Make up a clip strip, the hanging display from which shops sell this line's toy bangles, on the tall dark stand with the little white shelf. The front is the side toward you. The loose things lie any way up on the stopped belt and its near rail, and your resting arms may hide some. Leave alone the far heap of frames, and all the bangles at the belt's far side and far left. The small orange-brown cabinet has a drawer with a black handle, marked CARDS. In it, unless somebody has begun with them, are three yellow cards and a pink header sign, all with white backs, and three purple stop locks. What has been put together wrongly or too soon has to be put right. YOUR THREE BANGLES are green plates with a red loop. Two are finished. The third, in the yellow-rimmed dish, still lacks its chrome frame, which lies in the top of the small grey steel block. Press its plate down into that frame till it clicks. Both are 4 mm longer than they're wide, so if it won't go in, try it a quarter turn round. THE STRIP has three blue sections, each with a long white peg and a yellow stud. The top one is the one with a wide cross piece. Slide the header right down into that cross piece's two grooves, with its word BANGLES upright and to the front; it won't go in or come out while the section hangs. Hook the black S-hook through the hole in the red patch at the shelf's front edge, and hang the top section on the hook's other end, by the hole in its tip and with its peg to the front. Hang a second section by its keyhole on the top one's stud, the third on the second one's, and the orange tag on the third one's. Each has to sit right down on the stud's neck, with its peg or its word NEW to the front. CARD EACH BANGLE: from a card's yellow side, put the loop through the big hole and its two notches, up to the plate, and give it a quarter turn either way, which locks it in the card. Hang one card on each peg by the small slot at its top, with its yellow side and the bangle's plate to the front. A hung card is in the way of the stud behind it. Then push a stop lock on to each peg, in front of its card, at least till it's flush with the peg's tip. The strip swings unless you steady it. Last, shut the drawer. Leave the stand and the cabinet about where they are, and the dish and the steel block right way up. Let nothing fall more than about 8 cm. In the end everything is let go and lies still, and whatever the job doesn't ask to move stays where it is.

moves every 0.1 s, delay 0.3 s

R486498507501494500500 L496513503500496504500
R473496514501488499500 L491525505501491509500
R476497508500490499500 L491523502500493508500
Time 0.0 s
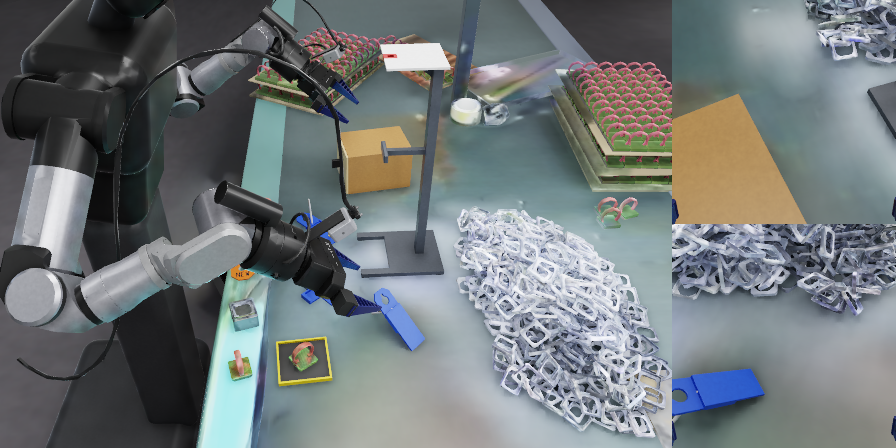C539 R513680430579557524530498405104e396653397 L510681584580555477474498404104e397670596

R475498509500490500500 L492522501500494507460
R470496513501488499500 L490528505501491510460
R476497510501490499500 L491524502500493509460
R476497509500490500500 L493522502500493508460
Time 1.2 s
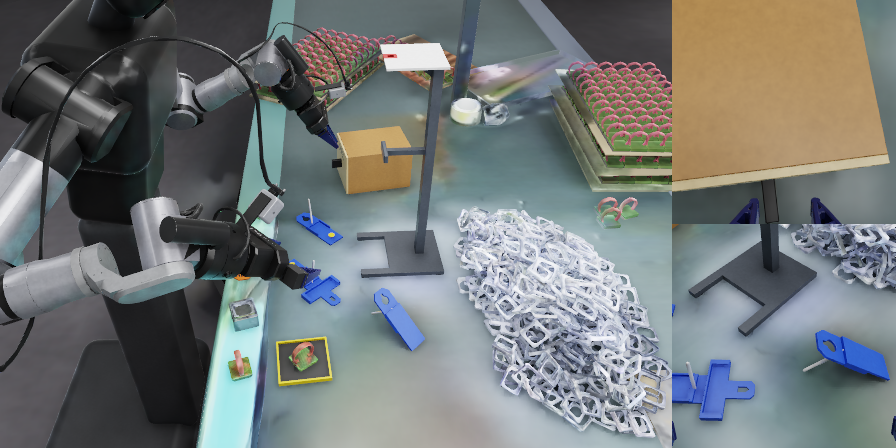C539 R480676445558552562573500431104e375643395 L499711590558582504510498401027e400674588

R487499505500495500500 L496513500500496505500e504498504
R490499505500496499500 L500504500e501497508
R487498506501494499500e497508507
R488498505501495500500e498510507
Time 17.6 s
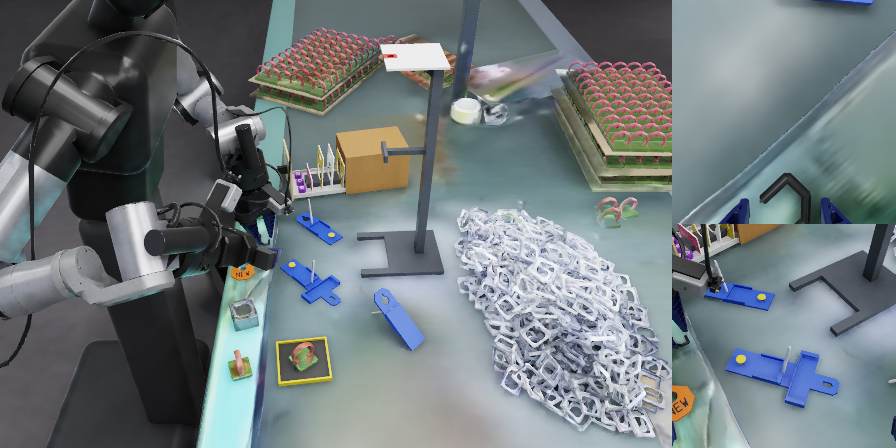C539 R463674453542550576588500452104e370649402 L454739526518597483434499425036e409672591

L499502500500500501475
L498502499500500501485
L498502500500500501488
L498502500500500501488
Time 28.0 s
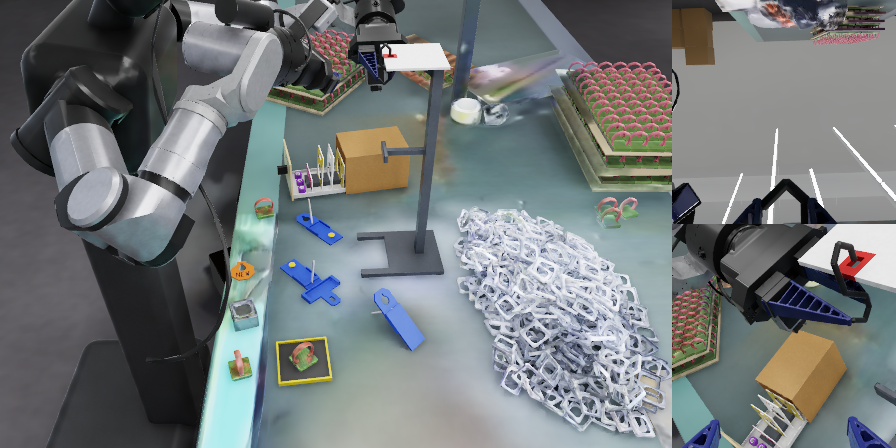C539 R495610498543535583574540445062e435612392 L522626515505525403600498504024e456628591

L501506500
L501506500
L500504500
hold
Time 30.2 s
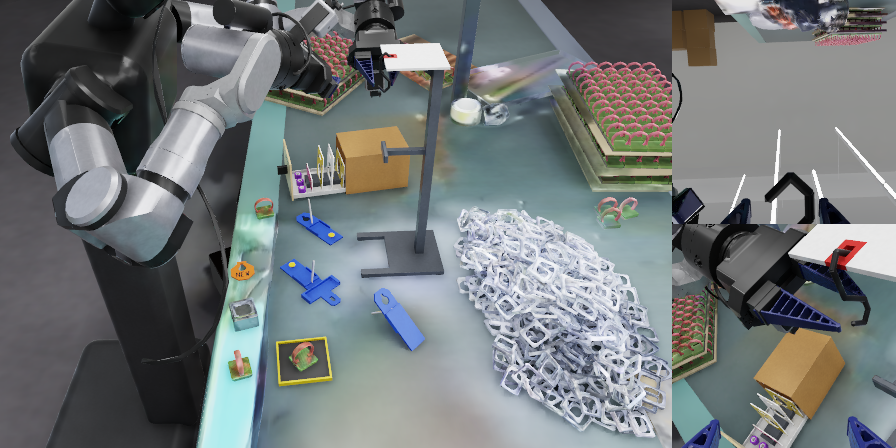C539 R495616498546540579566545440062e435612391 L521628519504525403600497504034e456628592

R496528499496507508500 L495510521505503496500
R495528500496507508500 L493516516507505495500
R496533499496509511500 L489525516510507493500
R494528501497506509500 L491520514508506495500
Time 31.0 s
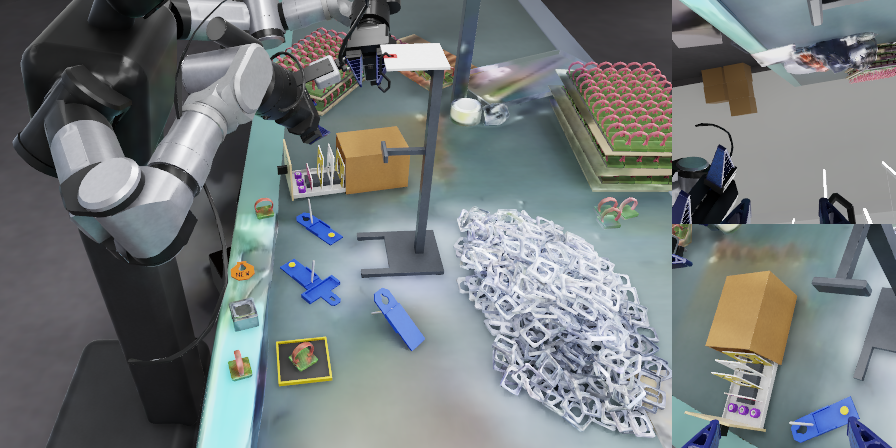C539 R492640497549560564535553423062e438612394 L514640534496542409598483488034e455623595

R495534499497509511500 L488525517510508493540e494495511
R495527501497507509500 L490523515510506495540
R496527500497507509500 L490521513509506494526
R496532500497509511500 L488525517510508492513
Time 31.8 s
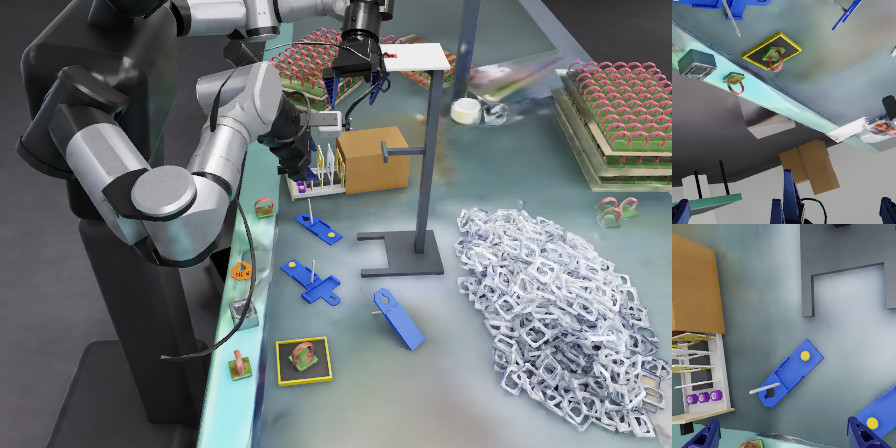C539 R489665497541578547501551414062e447621402 L506658546490565425588471462092e451622601

R497527499497507509500 L489522515510506494500
R495533499497509511500 L488525516510508492500
R496529499497508509500e504518512 L489522514508507495500
R496529499497508510500e503518513 L489521513509507495500
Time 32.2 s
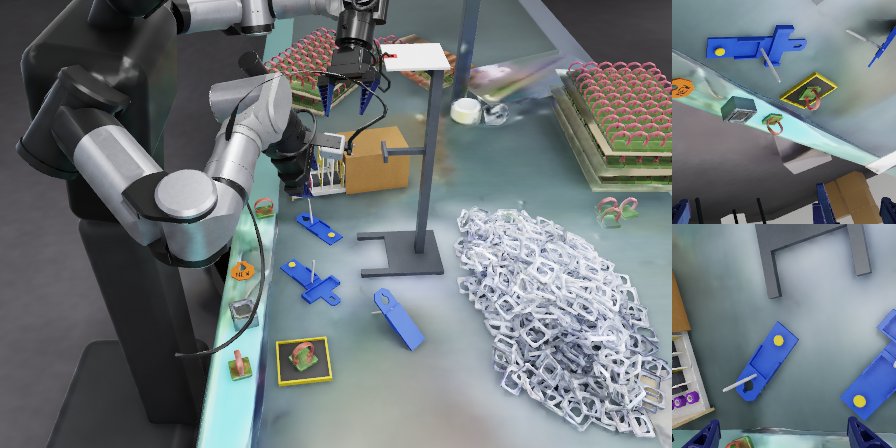C539 R488677497535586538484546412062e450626407 L502667552490576436581468450092e448621606

R496533499497509512500 L488525517510508492500
R496528498497507509500 L489521514508507494500
R496528498497508509500 L488521514509506495500e489495511
R495533499497510511500 L488524516510508492500e486494513
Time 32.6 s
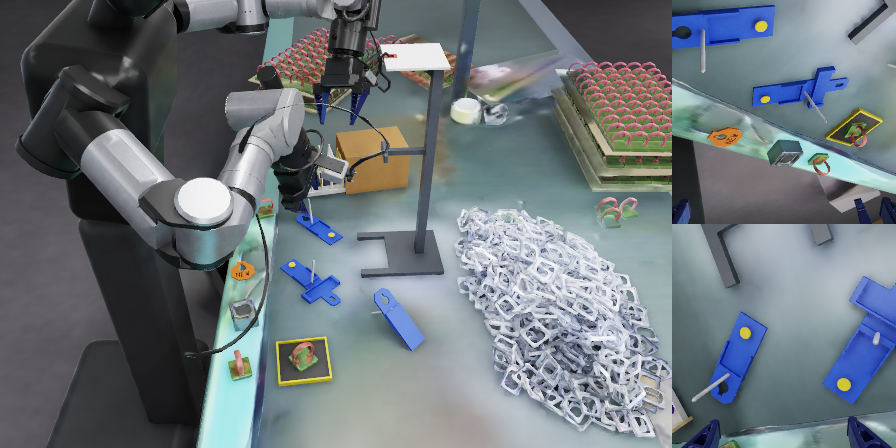C539 R486690497526592530466538414062e452633413 L497677559492585448571468437092e443621610

R496529499497508510500 L488522515509507494500
R496529498497507510500 L488521513508507495500
R495533498496509511500 L488524516510508493500
R495528498497508509500 L489521514508506495500
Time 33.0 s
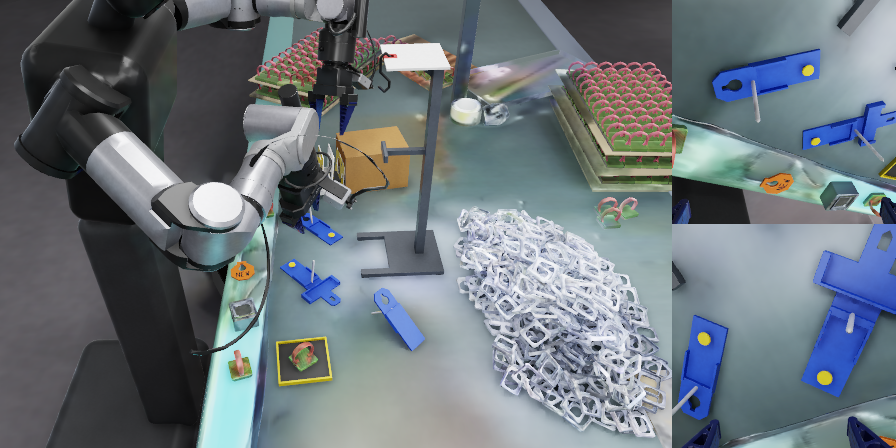C539 R484701497516596524452529417062e453638418 L493686565495592460562471427092e438620615

R496528499497508510500 L488521513508507494500
R496533499497510512500 L488525517510508492500
R496528499497508509500e498516516 L487521513508507495500
R496529498497508509500e497516517 L488521513508507495500
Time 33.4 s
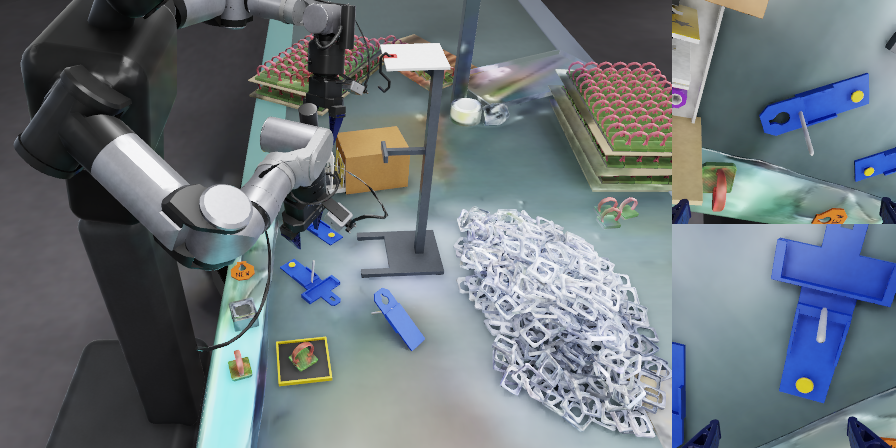C539 R483713496505598518439517422062e454643424 L489695571502596473551476417092e433620619

R495533500497510511500 L488524517510508493500
R496527498497508510500 L487521513508506495500
R497513499499503505500 L488520512508506495500
R500503499 L489521514509507494500
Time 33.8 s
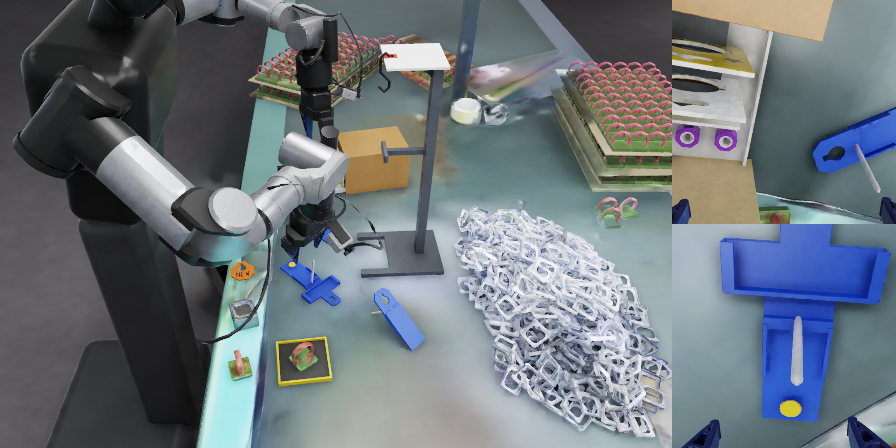C539 R481726496492599513428504431062e453648430 L485705578509599486539484409092e428620622

L487521512508507495500
L492512507504504497500
L493509506503502498500
L495509508504503497500
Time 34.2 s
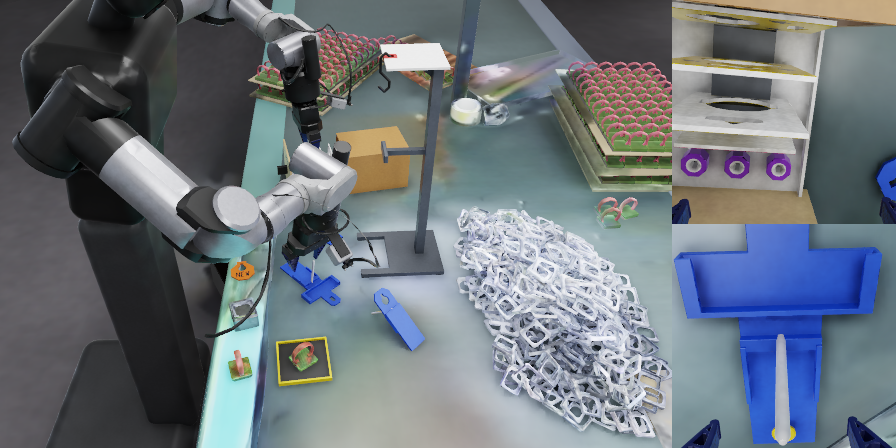C539 R480729496488599512426500433062e453649434 L481713583517599497529492405092e424620623

L493511506504503498500e493507502
L495508505503502498500e494507501
L496506502502502498500
L497505503
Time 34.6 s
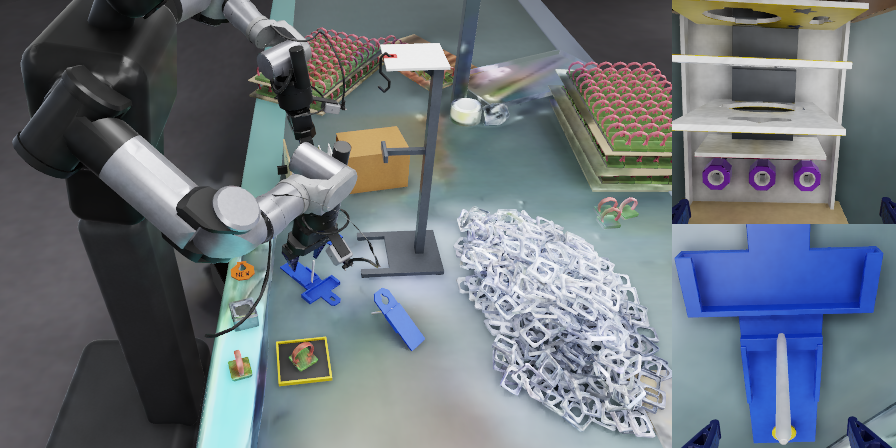C539 R480729496488598513426500433062e453649434 L479717586521598502525497403092e422621624

L497505503502501499500
L497505504502501499500
L496505502502502499500
L497505502
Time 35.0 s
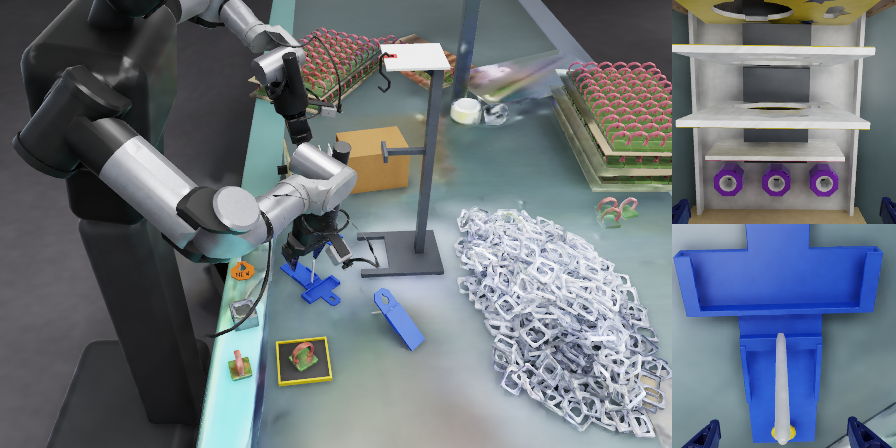C539 R480729496488598513426500433062e453649434 L478719587523597504523499403092e420623625

L498503500
hold
hold
hold
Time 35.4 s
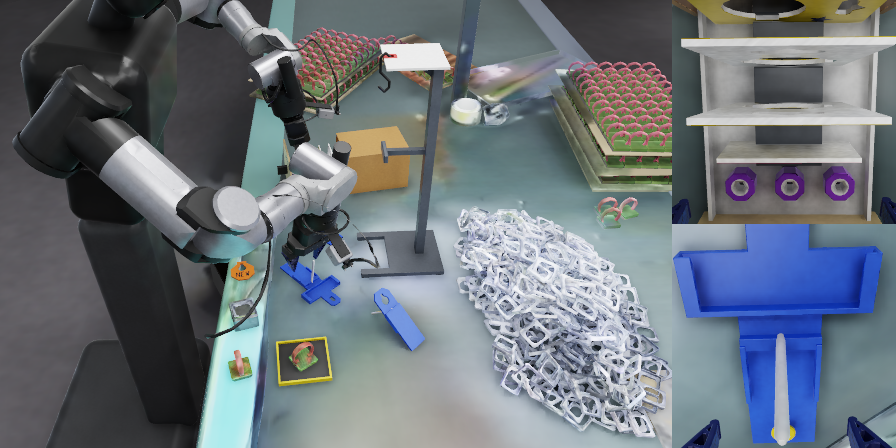C539 R480729496488598513426500433062e453649434 L477721588524597506521501402092e420624624

L503511500500500501500
L507521499500500503500
L505514499
L503508501
L502509501
L502511500
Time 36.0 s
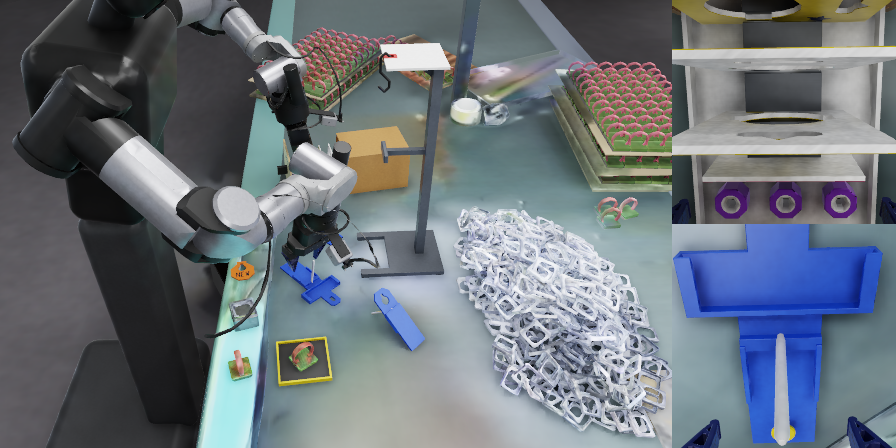C539 R480729496488598513426500433062e453649434 L479726588522597505521501402092e422628623

L502510501
L501506501500500500487
L500502500500500500487
L499501500499500500492
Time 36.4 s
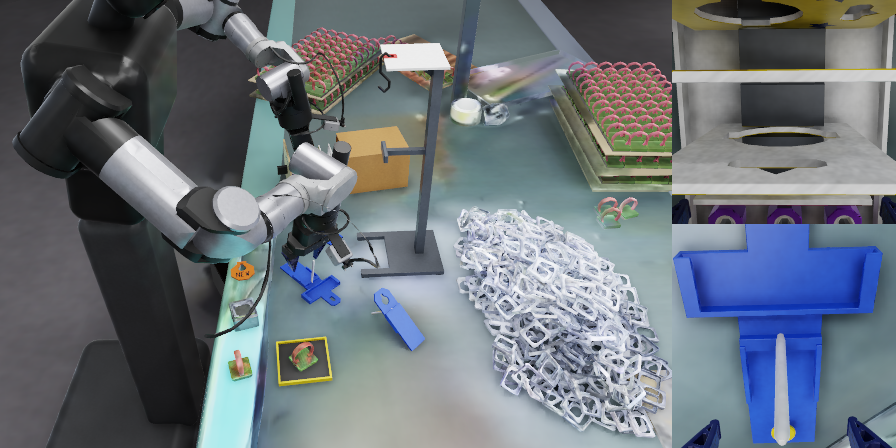C539 R480729496488598513426500433062e453649434 L480730588522597506521501402092e422630622

hold
hold
hold
L499499500501500499506
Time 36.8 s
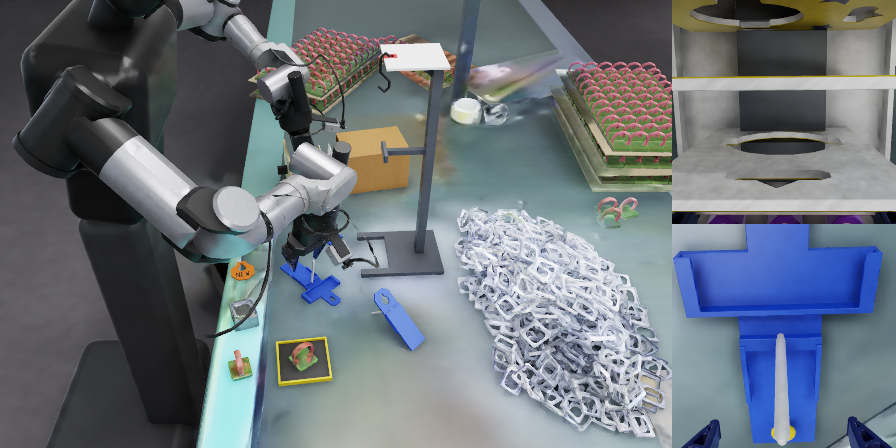C539 R480729496488598513426500433062e453649434 L480730588522597505521500402083e422631622

L498498500501500497500
L499493500
L500487500
L502484500
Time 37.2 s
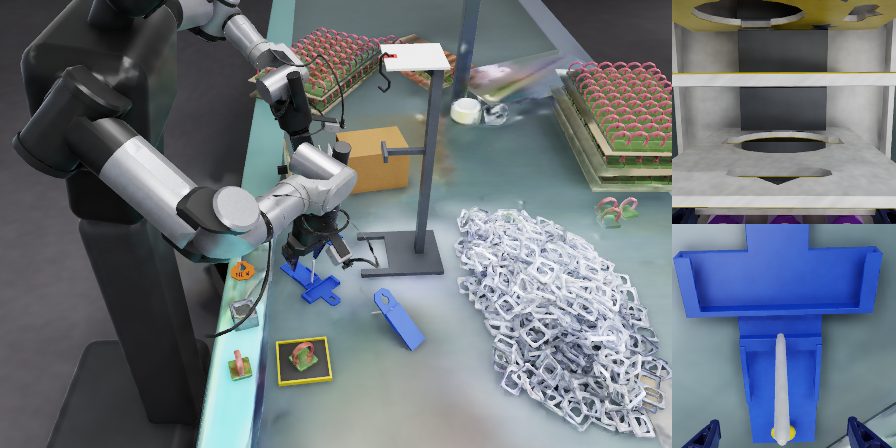C539 R480729496488598513426500433062e453649434 L479730588524597506521501402083e422630622

L503484500
L503490500
L503496500
L501498500
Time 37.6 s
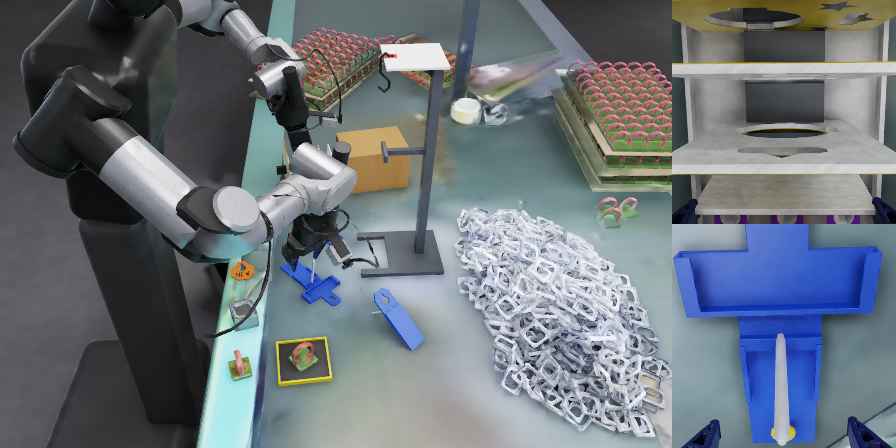C539 R480729496488598513426500433062e453649434 L479725588524597506521501402083e421627623

L501498500
L502498500
L502499500
L502499500
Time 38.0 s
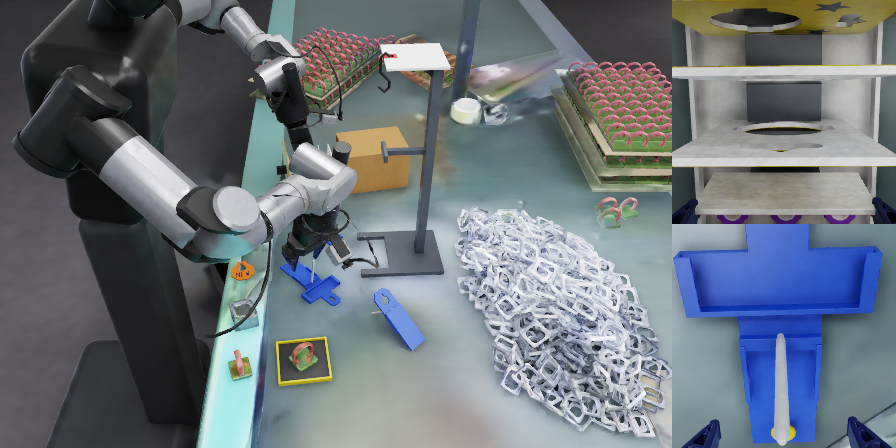C539 R480729496488598513426500433062e453649434 L479724588524597505521500402083e421626623

hold
hold
hold
hold
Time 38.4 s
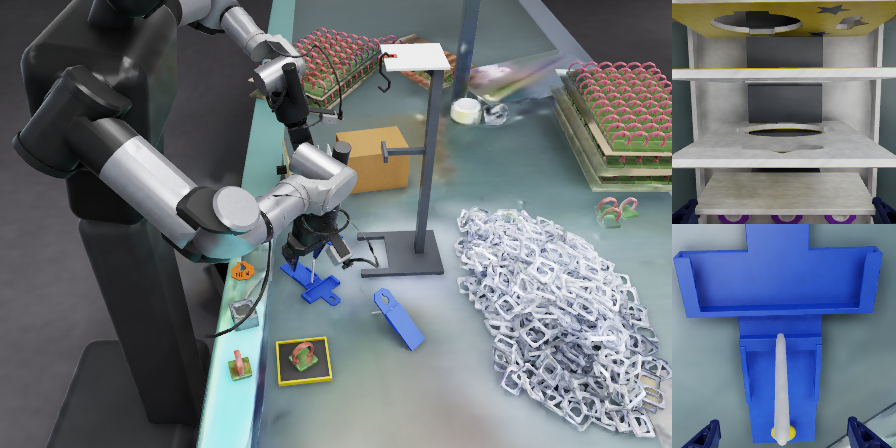C539 R480729496488598513426500433062e453649433 L479724588524597506521501402083e421626624

hold
R504500496503500502500 L500493500500500500490
R506500494505500505500 L500487500
R508501491504502505500 L501486501
R505501496502501502500 L500493500
R504500497502501502500 L500495500
R503500497503500503500 L499494501
R504500496503500502500 L500493501
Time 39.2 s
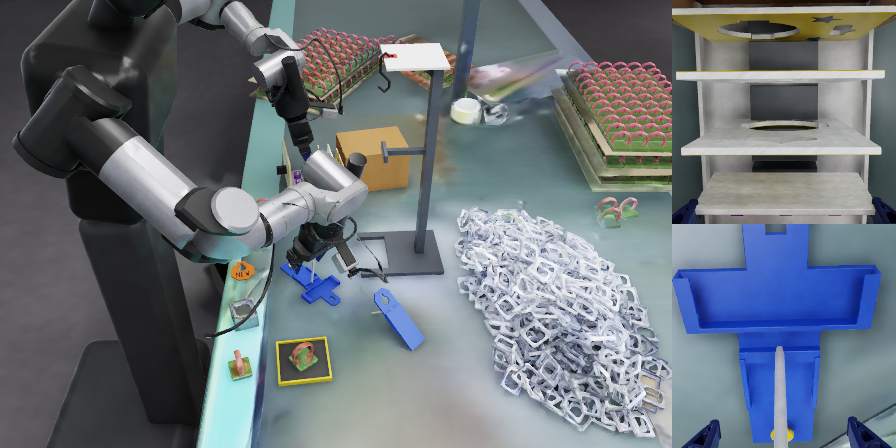C539 R482730494483597518426500433062e453649433 L480720588525597506521501402083e421624624

R503500497502500502500 L500494500
R503500497502501502500 L500494500
R503500498502501502500 L500494501
R502500499502500502500 L499495501
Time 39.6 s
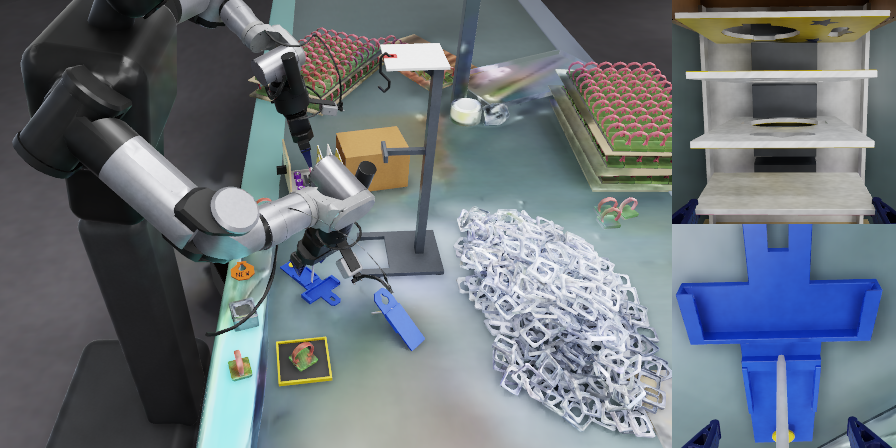C539 R484730492479595522426500433062e453649433 L479717588525597506521501402083e421622625

L499497500
hold
hold
hold
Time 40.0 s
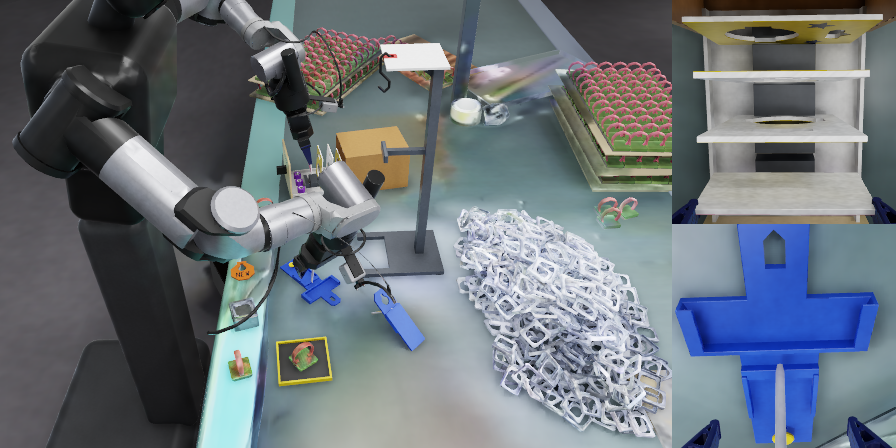C539 R485730491477594525426500433062e454649433 L479716588525597506521501402083e421621625

hold
hold
hold
R498507502
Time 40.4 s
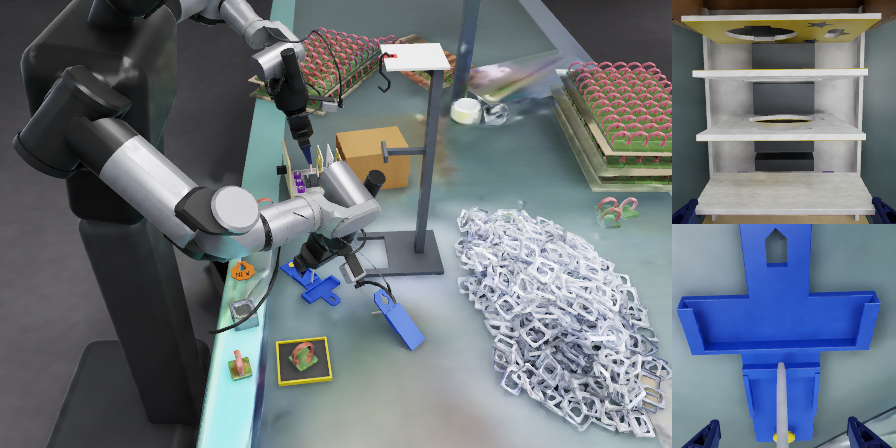C539 R485730491477594525426500433062e454649434 L479715588525597506521501402083e421621625

R497513504
R495516504
R497510501
R497508500
R498508501
R497508502
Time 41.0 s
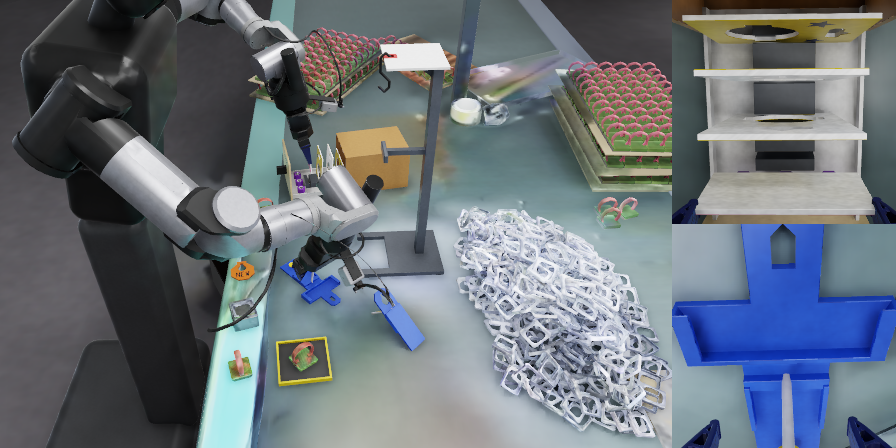C539 R483734493477594525426500433062e453650436 L479715588524597506521501402083e421621625

R498507501
R497508501
R497508501
R498506500
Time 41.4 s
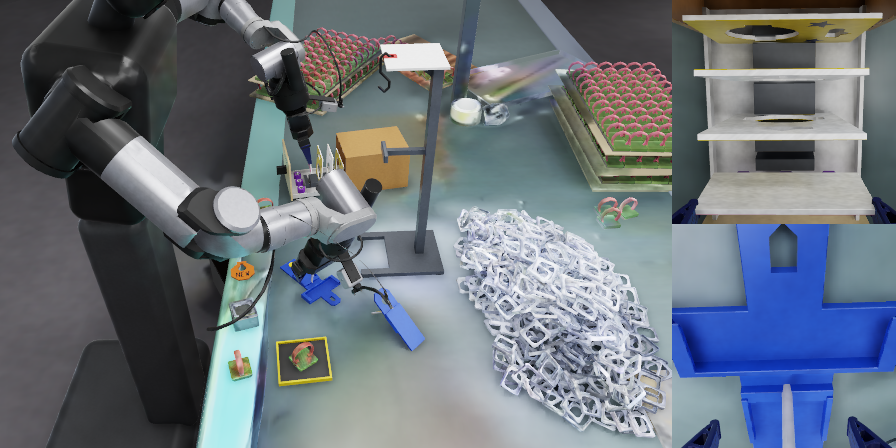C539 R483736494477594525426500433062e453651437 L479715588524597506521501402083e421621625

R499504499
R499504499
R499504499
R499503499500499500470
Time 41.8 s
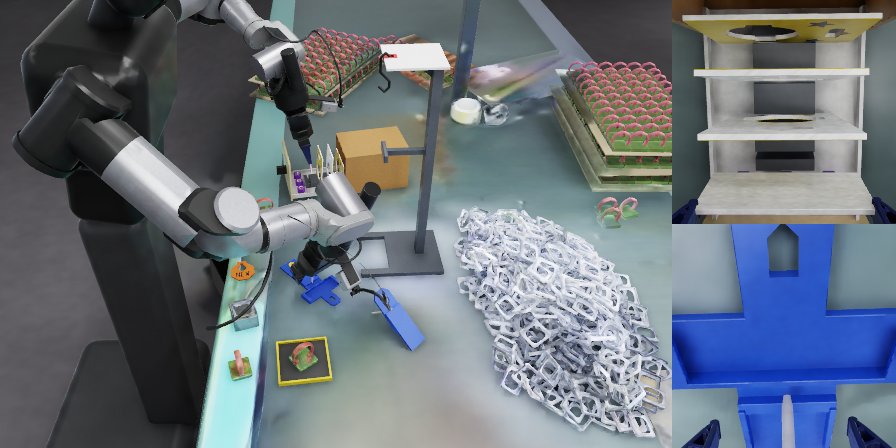C539 R483738494477594525426500433062e452652438 L479715588524597506521501402083e421621625

R499502499500499500470
R499501499500500500483
R499501499500500500488
R499501499500500500489
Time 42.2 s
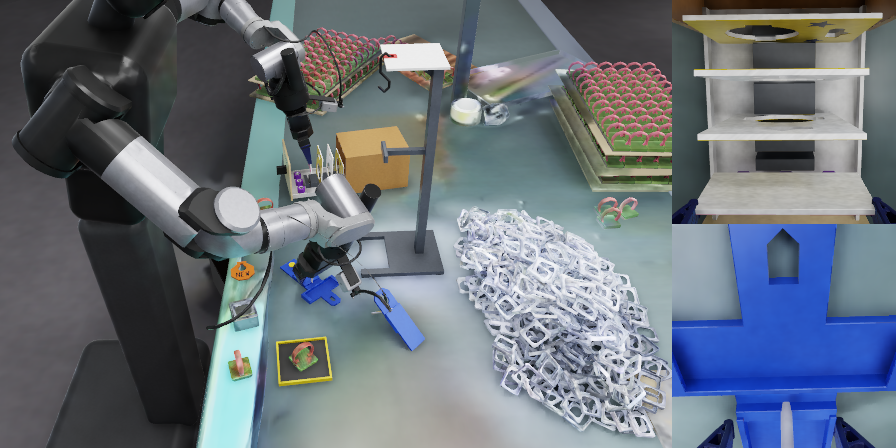C539 R482739494477594525426500433044e452652438 L479715588524597506521501402083e421621625

R500501499500500500489
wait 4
R500486499 L499490489497494503490
R500471500500499499490 L499480478495487506490
R500471506501492494490 L502475472494485507490
R499477512502486490490 L501475472493485507490
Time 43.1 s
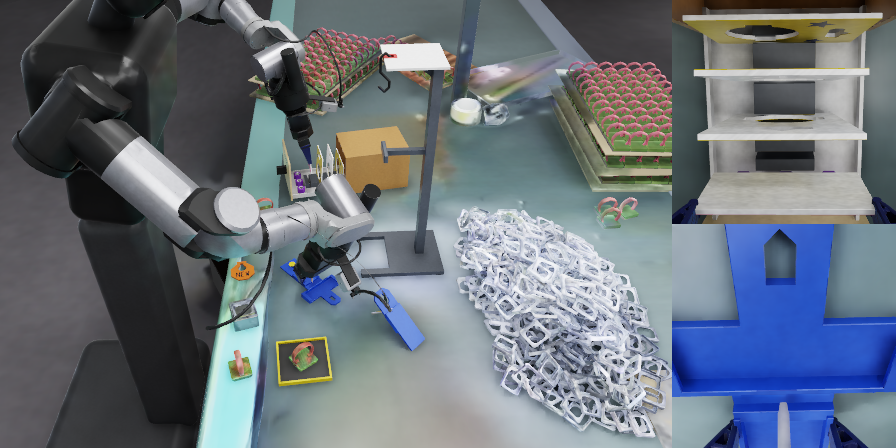C539 R482737494477594525426499433044e452651437 L478714587521598506525500403083e422621624

R497484513502484490490 L502475473493485507490
R498487513502483490490 L501476473493485507490
R498488513502483489490 L501476473494485507490
R498488512502484489490 L501476473494485507490
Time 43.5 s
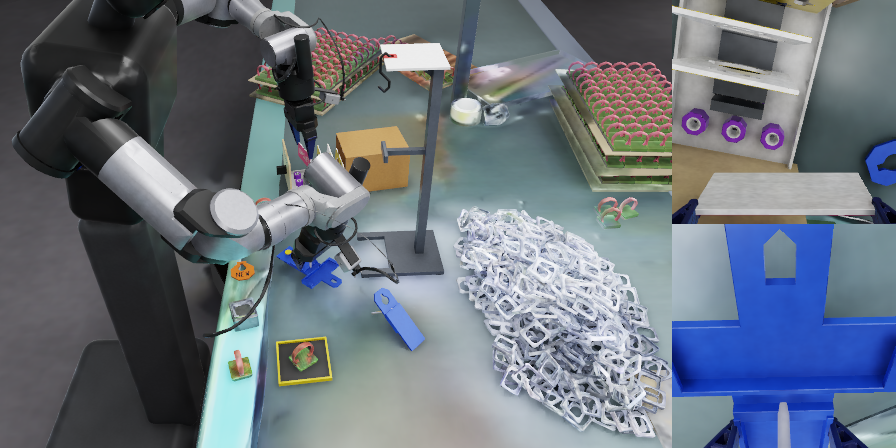C539 R481728497483596524438508422044e453649433 L478704575509600500547495412083e428621621

R498488512502484489490 L501476473493485507490
R498488513502483489490 L501476474493485507490
R498488513502483489490 L501476473493485507490
R498488513501484489490 L500476473493485508490
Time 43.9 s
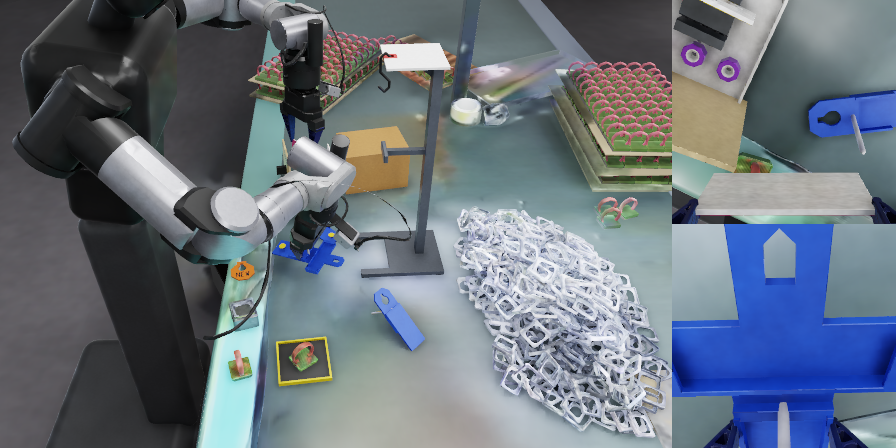C539 R480724502493597523461519410044e453648432 L477693564499600491567494426083e434621618

R498488512501484489490 L500476473494485508490
R498488513502483490490e500501501 L500476473494485507490
R498489512502484490490e499501500 L500475473493485507490
R496488514502484490490 L500476473493485508490
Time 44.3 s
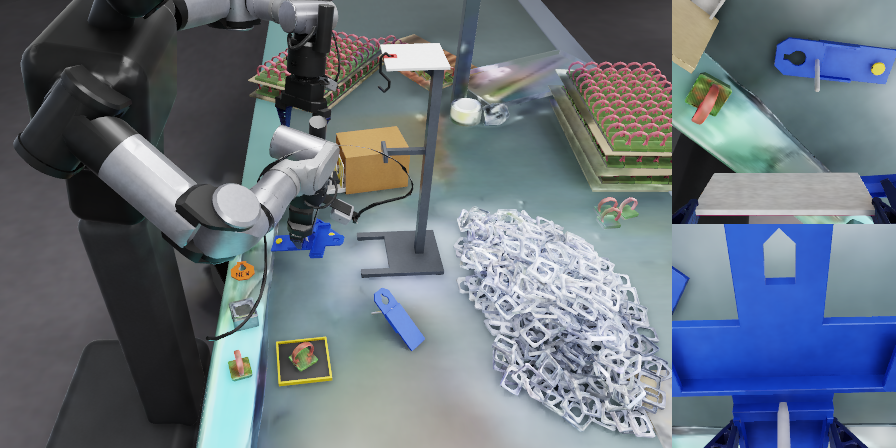C539 R479719508502597525487525404044e454647431 L477683553491598480584497445083e439621614

R496488514502483489490 L501486484496492504490
R499488513502484489490 L501497496e501491500
R498488512502484489490 Le500491502
R498488512502484489490
